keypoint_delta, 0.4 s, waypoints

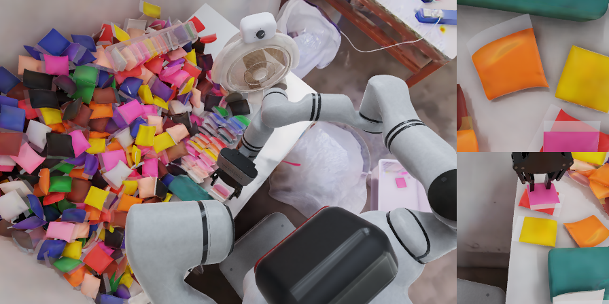R -15 796 102, -36 82 -45, -79 -1 62, 63. L -138 814 -100, -12 97 -22, 86 -1 -52, 23. Camera 849, 0 97 26, 100 0 0

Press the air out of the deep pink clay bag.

R536493511452482490463471515 L494493496534501479464501521
